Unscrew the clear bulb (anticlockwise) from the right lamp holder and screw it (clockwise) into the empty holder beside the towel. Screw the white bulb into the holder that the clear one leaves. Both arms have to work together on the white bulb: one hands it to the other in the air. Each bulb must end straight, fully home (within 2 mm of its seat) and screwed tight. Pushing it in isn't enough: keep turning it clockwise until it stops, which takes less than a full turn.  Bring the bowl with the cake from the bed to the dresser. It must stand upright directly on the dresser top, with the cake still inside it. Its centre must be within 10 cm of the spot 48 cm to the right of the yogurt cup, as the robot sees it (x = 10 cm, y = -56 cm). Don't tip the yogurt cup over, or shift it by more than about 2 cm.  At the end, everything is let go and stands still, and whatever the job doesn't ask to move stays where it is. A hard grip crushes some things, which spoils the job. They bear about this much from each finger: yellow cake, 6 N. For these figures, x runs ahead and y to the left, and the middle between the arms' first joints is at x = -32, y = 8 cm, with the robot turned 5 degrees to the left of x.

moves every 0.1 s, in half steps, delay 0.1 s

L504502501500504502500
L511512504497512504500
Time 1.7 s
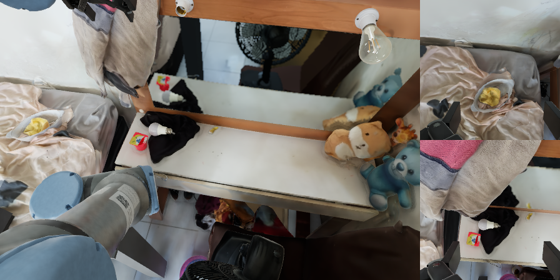C555 R439575391507589545599498490088 L300574406507588546599497490088

L527526507493526507500
L541540511488540510500
L559552512485554516500
L573564512483566519500
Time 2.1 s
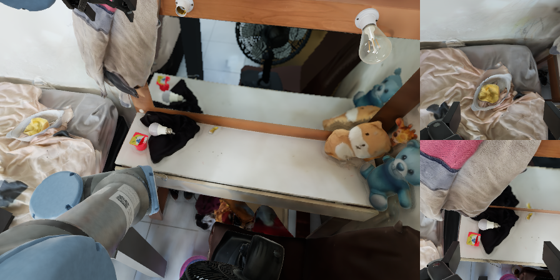C555 R439575391507589545599498490088 L305579407510591540596501473088

L588576509482578521500
L601584503480590523500
L612592495480598525500
L624598487479606529500
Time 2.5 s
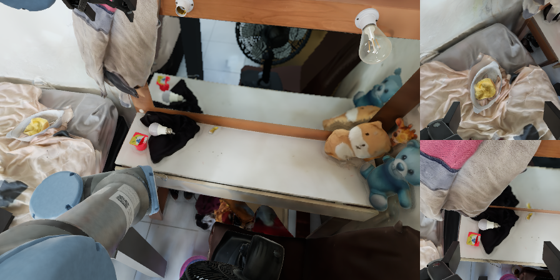C555 R439575391507589545599498490088 L321593408514596523571507430088

L632604474479612529500
L636606462479618529500
L639608448479622529500
L635608436479624529500
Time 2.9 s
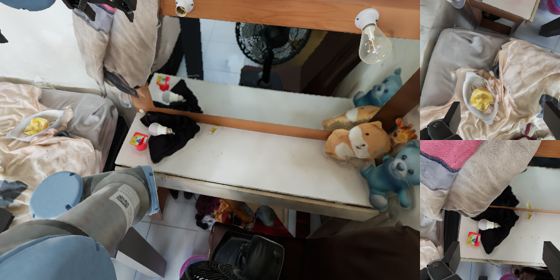C555 R439575391507589545599498490088 L345611403504600503506502400088

L631606423479624529500
L620602413477622529500
L611596405479618527500
L600592401479612527500
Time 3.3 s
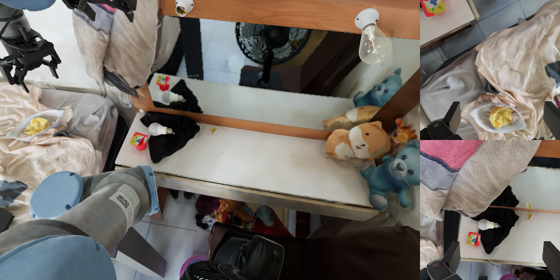C555 R439575391507589545599498490088 L368630389484598493436484425088

L586584401482604525500
L573576405482596525500
L558566410484586524500
L548556421486574522500
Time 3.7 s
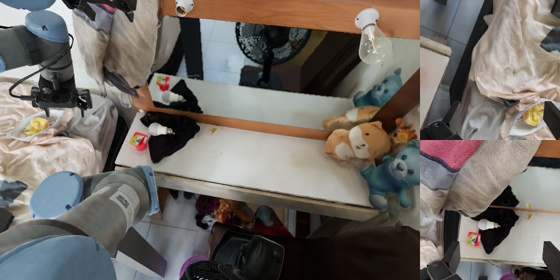C555 R439575391507589545599498490088 L383645371465594498408466481088

L533546435489558518500
L524534451492542513500
L513520472495526507500
L506508487497512504500
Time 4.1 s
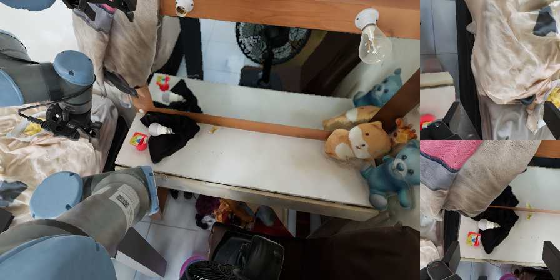C555 R439575391507589545599498490088 L389652360456590506412456515088

hold
hold
hold
hold
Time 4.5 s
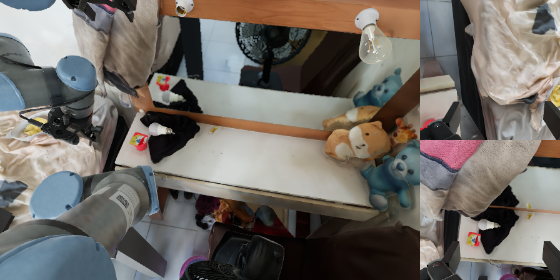C555 R439575391507589545599498490088 L390653359456589506413455519088

L504502503
L510508510500506498500
L523516520498514498500
L535524532497522495500
L546530540497528495500
L555536548497534495500
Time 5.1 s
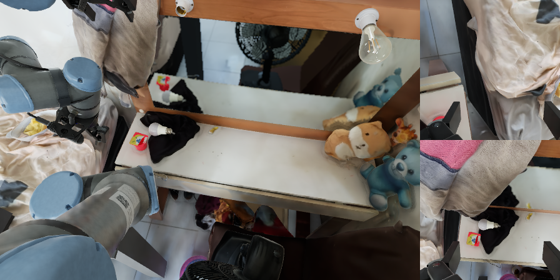C555 R439575391507589545599498490088 L394656363458590509414457527088

L564542555497540495500
L571550561497546495500
L574556565497548495500
L578560568499552496500
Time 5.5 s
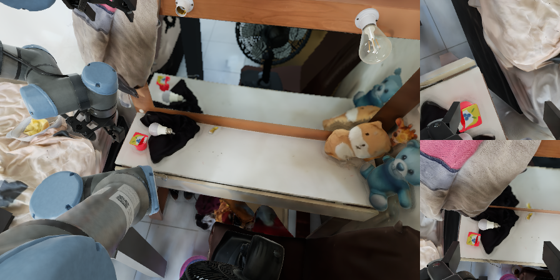C555 R439575391507589545599498490088 L406664373464592518422460549088

L578562568498554498500
L578564568500556500500
L576568568502556502500
L574570565504556503500
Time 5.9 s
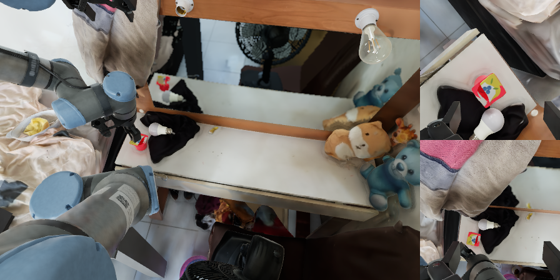C555 R439575391507589545599498490088 L420675386473592528443462573088

L569568560503556505500
L564566555505554505500
L558564552507552507500
L551562547509548508500
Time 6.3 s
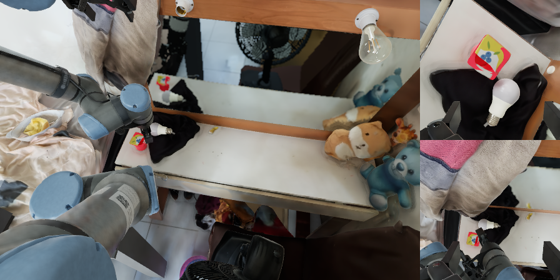C555 R439575391507589545599498490088 L432687397482591538472458586088

L546560542509546510500
L539554535507540509500
L533548530507536509500
L526540525507530507500
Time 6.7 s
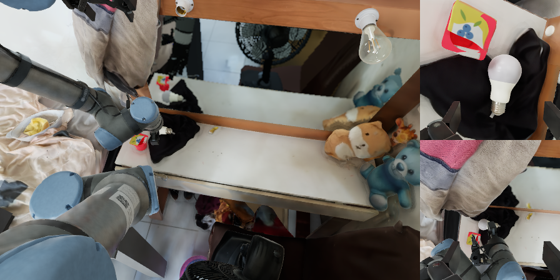C555 R439575391507589545599498490088 L440698404489588546499453588088

L519534519507526505500
L514526515505518505500
L509516508504510503500
L503506505
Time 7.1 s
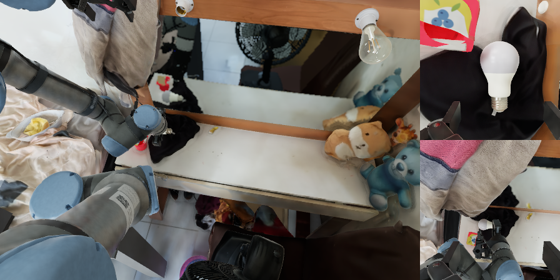C555 R439575391507589545599498490088 L444703407493586551513450586088

hold
hold
hold
hold
L499512506498500500460
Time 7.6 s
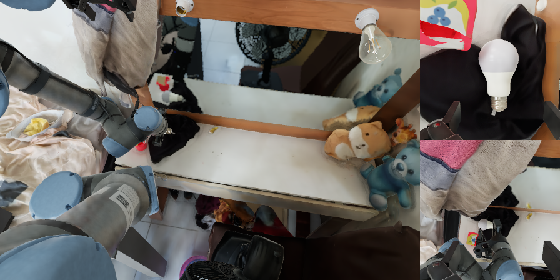C555 R439575391507589545599498490088 L444704408494585552514450585088

L500522512498500500460
L501530518498500498460
L501528518500500498473
L501526518500500498488
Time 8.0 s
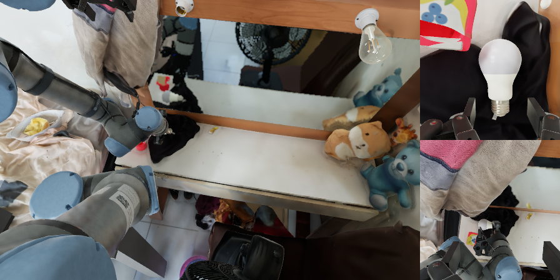C555 R439575391507589545599498490088 L444707410494586551514450586053

L501526518
L499528518
L499530518
L500518510
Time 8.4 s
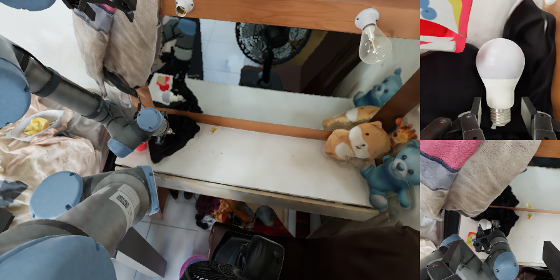C555 R439575391507589545599498490088 L444712413494586551514450586046

L500514510
L499514508
L500516510
L501512508
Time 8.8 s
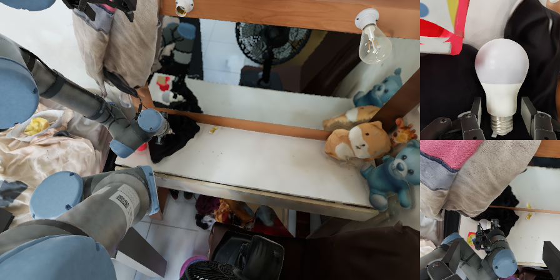C555 R439575391507589545599498490088 L444715414494586551514450586046

L501506506500500500460
L499502504500500500460
L500502500500500500460
L500500500500500500465
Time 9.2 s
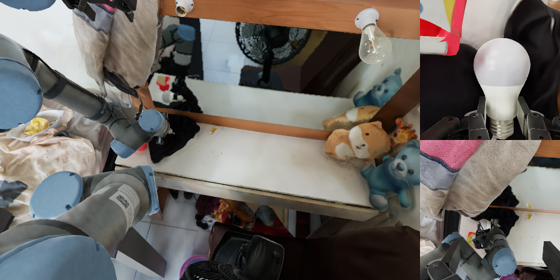C555 R439575391507589545599498490088 L444716415494586551514450586035

L500500500500500500466
L500500500500500500466
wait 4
L500488498
L501478494
L501466492
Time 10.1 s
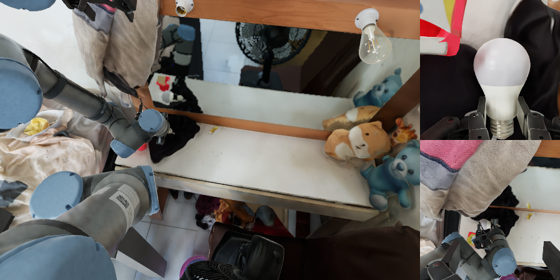C555 R439575391507589545599498490088 L443716415494586551514450586035

L503464492
L501468494
L501470494
L501468494
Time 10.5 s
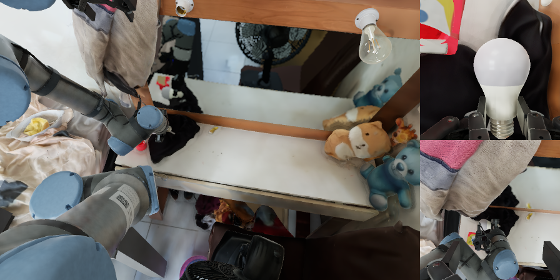C555 R439575391507589545599498490088 L444710414494586551514450586035

L503464492
L503464492
L501468492
L501480496
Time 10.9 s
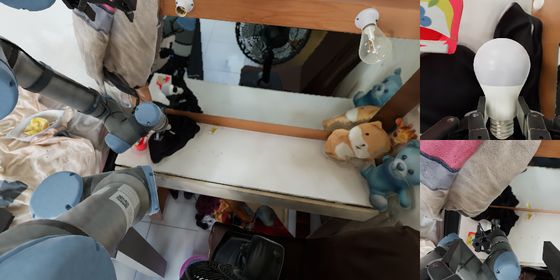C555 R439575391507589545599498490088 L444705413494586551514450586035

L500490498
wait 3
L502498500500498498490
L504498501499494492490
L506500501500488486490
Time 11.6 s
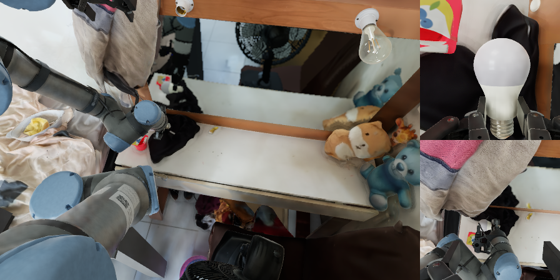C555 R439575391507589545599498490088 L444703412495586551513450586035

L508502499500482478490
L510502500501478472490
L512504498498472465490
L516502501497468459490
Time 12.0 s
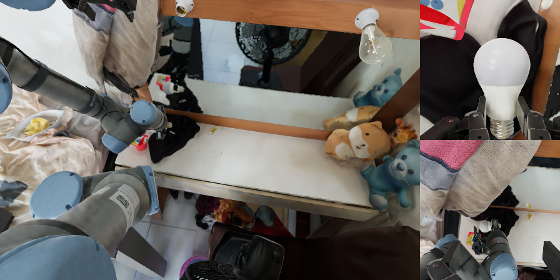C555 R439575391507589545599498490088 L446703412501586551496449586035

L516500499496462455490
L517498497494460450490
L519494495493458448490
L519492495489458443490
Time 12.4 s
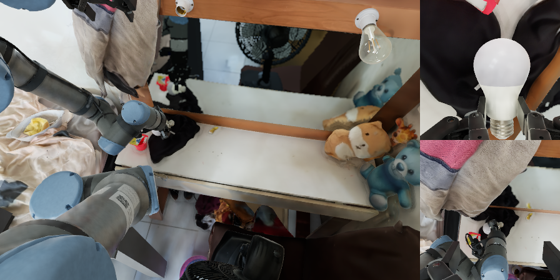C555 R439575391507589545599498490088 L449702412515585551462458582035

L519486493488458441490
L517482493484456438490
L518476491482458438490
L516474489480458440490
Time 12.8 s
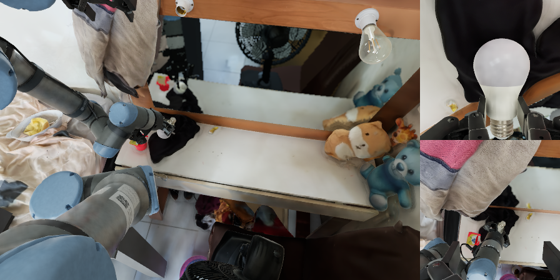C555 R439575391507589545599498490088 L453698410532580550430484570035

L515470486477462441490
L513468484476462441490
L509464483476466441490
L507464481475470445490
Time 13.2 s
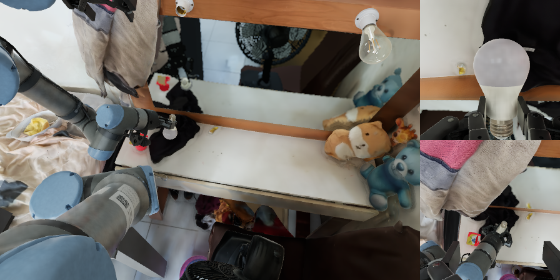C555 R439575391507589545599498490088 L456692408549572550417523550035

L505464481474474449490
L505464481474476451490
L503464480475478455490
L499466482476482459490
